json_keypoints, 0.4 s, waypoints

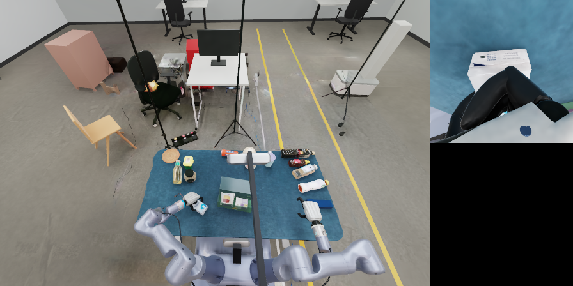R 319 -397 193, 40 47 -79, 88 3 47, 69, tips -23 85 129, -37 143 142, -32 79 89, -45 82 71, -59 81 57. L 379 232 35, -28 -39 -88, 80 -60 0, 62, tips -2 87 129, 13 139 146, 18 81 91, 33 83 75, 50 82 65. Camera -69 72 1285, 63 3 -77, 2 -100 -3
{"right": {"points": [271.1, -452.9, 287.3, 280.0, -398.1, 172.0, 358.7, -395.6, 213.6], "thumb": [-22.7, 85.0, 128.9], "index": [-36.6, 142.6, 142.3], "middle": [-32.4, 79.4, 89.4], "ring": [-45.0, 81.8, 71.0], "little": [-59.5, 81.1, 57.0]}, "left": {"points": [413.2, 278.1, 140.2, 412.0, 207.2, 35.1, 346.4, 255.9, 34.8], "thumb": [-2.2, 87.4, 128.5], "index": [13.5, 139.5, 146.1], "middle": [17.7, 80.5, 90.7], "ring": [32.6, 83.0, 74.9], "little": [49.6, 81.6, 64.9]}}

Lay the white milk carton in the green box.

{"right": {"points": [271.1, -453.0, 287.1, 278.0, -398.2, 170.7, 360.7, -395.6, 214.5], "thumb": [-22.3, 86.3, 127.8], "index": [-36.7, 141.8, 142.4]}, "left": {"points": [412.4, 278.6, 150.2, 392.6, 221.2, 45.1, 363.5, 242.9, 45.0], "thumb": [-2.2, 87.2, 128.7]}}
